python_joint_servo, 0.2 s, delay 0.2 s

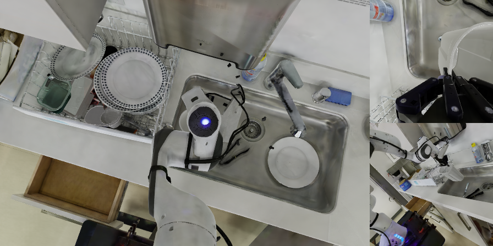R joints -27 29 23 -109 -19 154 -83, 709 -60 166, 32 -2 -95, -95 2 -32, 5. Camera 465 -50 1077, 20 6 -98, 28 -96 0
arm.servo_j([-0.476, 0.506, 0.404, -1.901, -0.340, 2.688, -1.448])
arm.gripper.move(0.005)

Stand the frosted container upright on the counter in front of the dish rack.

arm.servo_j([-0.583, 0.189, 0.523, -2.083, -0.127, 2.322, -1.573])
arm.gripper.move(0.000)
